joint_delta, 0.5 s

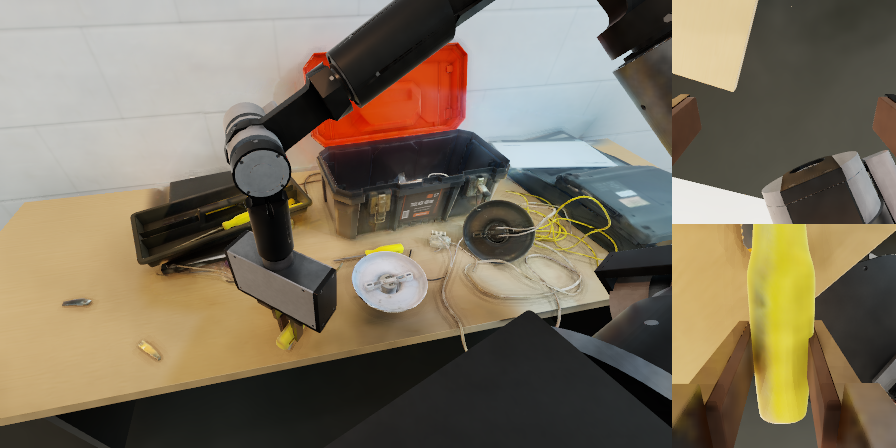R joints 38 101 -30 -91 134 60 139, 384 -101 79, -1 0 -100, -87 -50 1, 19. L joints -7 68 -55 -92 -105 148 9, 493 462 278, 0 1 -100, -100 0 0, 74. Torso joints 406. Base. Head -30 42. Camera 121 -30 539, 64 -37 -67, -50 -87 0

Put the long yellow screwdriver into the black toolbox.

R511353548490473614260481 B500500500 E501500
